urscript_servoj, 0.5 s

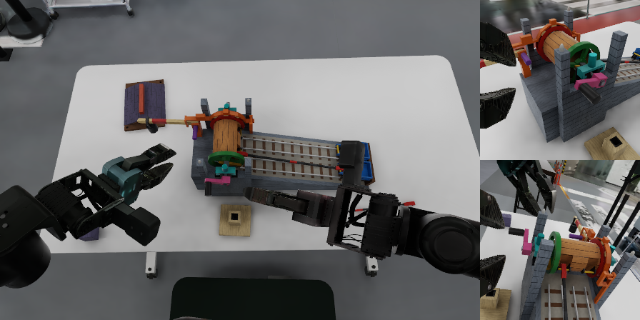R joints -60 -72 87 -137 -128 3 -17, 345 -3 215, 36 79 -49, 16 -58 -80, 35. L joints -39 86 -64 -141 -18 21 -22, 429 178 195, 62 -45 -64, -54 35 -77, 30. Camera 146 -4 860, 39 4 -92, 2 -100 -4
servoj([-1.0441, -1.2522, 1.5252, -2.3968, -2.2283, 0.0567, -0.2909]) # right
rq_move(161) # right
servoj([-0.6774, 1.5013, -1.1128, -2.4592, -0.3213, 0.3728, -0.3827]) # left
rq_move(175) # left

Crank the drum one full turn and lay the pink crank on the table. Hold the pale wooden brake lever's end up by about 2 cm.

servoj([-0.9842, -1.0295, 1.5370, -2.3215, -2.3358, -0.0995, -0.3508]) # right
rq_move(163) # right
servoj([-0.8593, 1.3331, -0.9764, -2.1747, -0.0132, 0.3079, -0.8084]) # left
rq_move(174) # left
